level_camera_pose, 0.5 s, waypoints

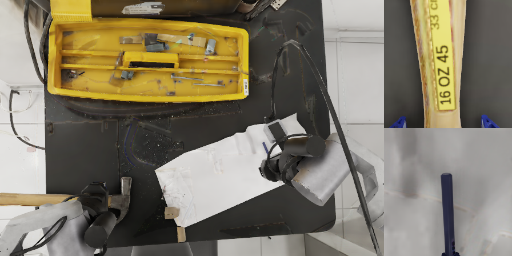R 308 813 -39, -2 100 4, 92 0 39, 6. L -127 827 -135, 0 100 6, 3 -6 100, 55. Camera 847, 11 99 6, 99 -11 0
R577703240498600504592500539006 L468707216500600506503494600055

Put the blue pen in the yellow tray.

R564693255497600509599504484000 L468707216500600506503494600056
